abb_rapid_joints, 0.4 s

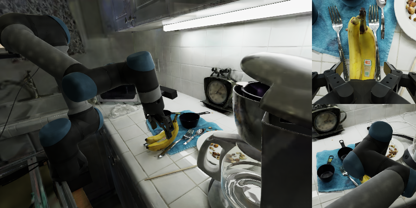R joints -241 -103 127 -120 -79 -64, 344 -250 69, 21 1 -98, 6 -100 0, 85. Camera 68 -681 402, 48 79 -39, 83 -55 -8
MoveAbsJ [-241.2,-102.8,127.4,-120.1,-79.0,-64.2], vmax, fine, tool0;
g_MoveTo 84.8;

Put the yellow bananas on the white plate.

MoveAbsJ [-240.5,-99.9,129.8,-125.2,-79.1,-63.4], vmax, fine, tool0;
g_MoveTo 84.9;
